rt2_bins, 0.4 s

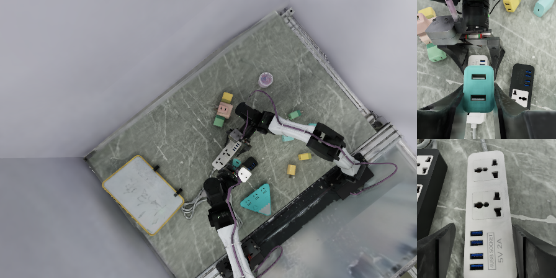R 387 36 26, -22 93 -28, 98 19 -11, 68. L 342 77 189, 31 -85 -42, -95 -28 -13, 27. Camera 408 153 1347, 6 -5 -100, -61 -79 0

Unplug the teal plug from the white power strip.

0 155 44 165 129 123 83 68 91 71 110 198 177 183 222
